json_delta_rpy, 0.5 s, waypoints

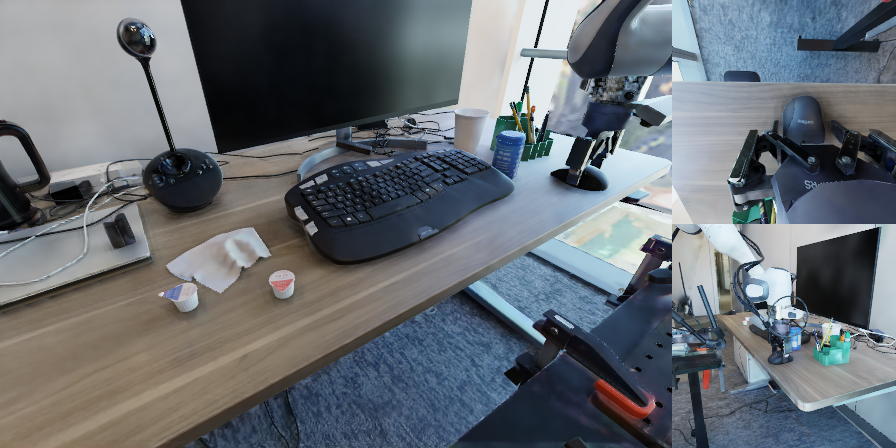R 568 -323 9, 0 0 -100, -7 100 0, 88. Camera 251 451 327, 75 -39 -53, -49 -87 -4

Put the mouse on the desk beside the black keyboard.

{"arm": {"position": {"x": 2.5, "y": -1.5, "z": -4.4}, "rotation": {"roll": 0.0, "pitch": -0.1, "yaw": -0.1}, "grip": 0.88}}
